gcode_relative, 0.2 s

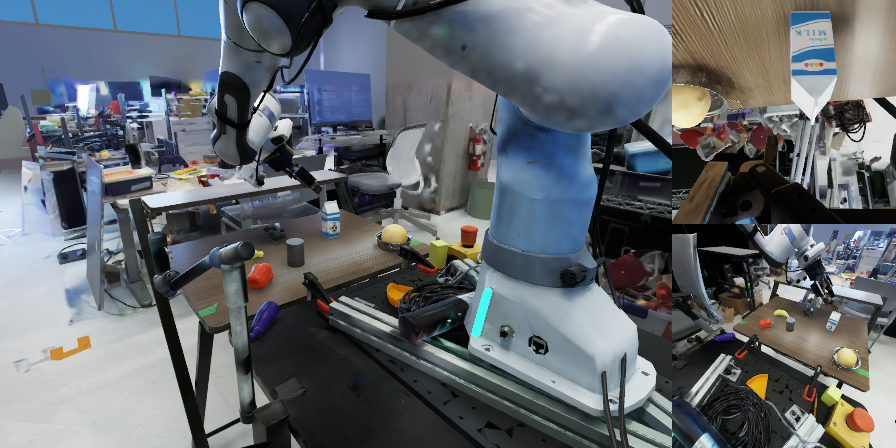R 659 -39 151, -6 -71 -70, 100 -9 0, 74. Camera -251 462 416, 79 -50 -34, -54 -84 0

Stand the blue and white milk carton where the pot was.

G91 G1 X-0.1 Y-0.2 Z-0.8 A0.0 B0.0 C0.0 S73.8
